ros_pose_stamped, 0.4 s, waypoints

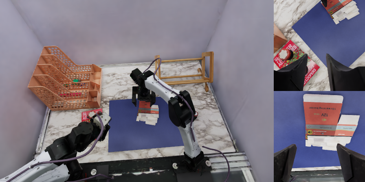R 356 -78 79, 12 1 -99, -9 -100 -2, 87. L 185 130 191, 72 -53 -45, -65 -74 -16, 40. Camera -127 -18 934, 56 -2 -83, -7 -100 -2
right_pose: {position: {x: 0.3562, y: -0.0776, z: 0.0785}, orientation: {x: -0.997, y: 0.047, z: -0.061, w: 0.006}}
right_gripper: {position: 0.0873}
left_pose: {position: {x: 0.1855, y: 0.1296, z: 0.1910}, orientation: {x: 0.782, y: -0.341, z: 0.509, w: 0.117}}
left_gripper: {position: 0.0402}

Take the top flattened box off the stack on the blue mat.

right_pose: {position: {x: 0.3831, y: -0.0864, z: 0.0604}, orientation: {x: -0.998, y: 0.065, z: -0.004, w: -0.009}}
right_gripper: {position: 0.0884}
left_pose: {position: {x: 0.1728, y: 0.1082, z: 0.1565}, orientation: {x: 0.763, y: -0.411, z: 0.493, w: 0.079}}
left_gripper: {position: 0.0196}
